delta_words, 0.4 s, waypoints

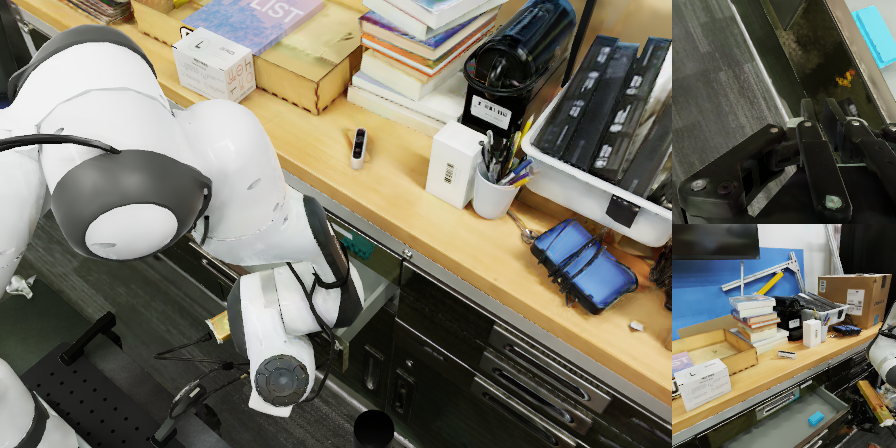R -88 1001 589, -7 76 64, 88 -26 40, 9. Camera 1157, 0 76 65, 100 0 0

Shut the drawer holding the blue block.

R right 30 down 7 away 32 tipaway 1 tipright 3 open 1
